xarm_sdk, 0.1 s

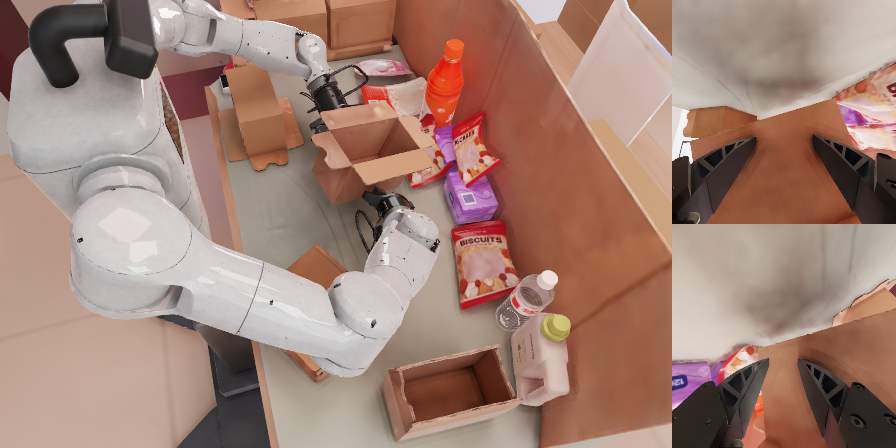R 457 73 96, 15 83 -54, -80 42 43, 38. L 414 212 110, 19 -89 -42, 98 22 -2, 83. Camera 159 -496 993, 15 49 -86, 96 -28 0
right.set_servo_cartesian([457.0, 72.5, 96.0, 141.3, 46.5, -147.8])
right.set_gripper_position(358)
left.set_servo_cartesian([413.6, 211.7, 109.5, -177.9, 64.9, 104.4])
left.set_gripper_position(782)

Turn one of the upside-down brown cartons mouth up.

right.set_servo_cartesian([451.4, 81.3, 88.3, 142.6, 47.9, -147.0])
right.set_gripper_position(374)
left.set_servo_cartesian([417.1, 209.7, 101.9, -189.0, 63.1, 92.3])
left.set_gripper_position(780)
